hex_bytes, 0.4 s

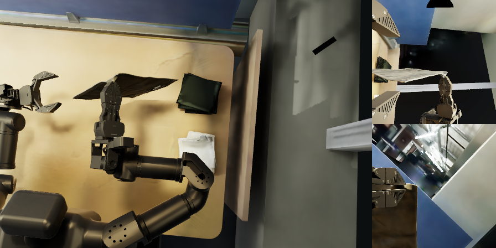R -246 999 253, 2 3 100, 68 73 -4, 9. L -488 1183 290, 95 -25 17, 17 -2 -98, 108. Camera 1435, 0 99 13, 100 0 0

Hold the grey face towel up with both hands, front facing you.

8AC7FD82F7EB8D2834FFF7E684F87D7908227F2000
